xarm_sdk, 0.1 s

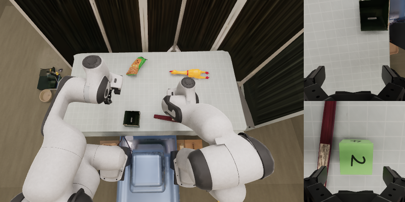R 370 -158 131, 0 0 -100, 100 8 0, 85. L 335 246 320, 0 2 -100, -100 3 0, 85. Camera 27 1 1123, 33 2 -94, 7 -100 1
right.set_servo_cartesian([370.4, -157.7, 131.3, -179.8, 0.2, 94.7])
right.set_gripper_position(847)
left.set_servo_cartesian([334.9, 245.7, 319.9, -179.8, 1.3, -91.6])
left.set_gripper_position(850)

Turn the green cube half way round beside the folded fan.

finish()
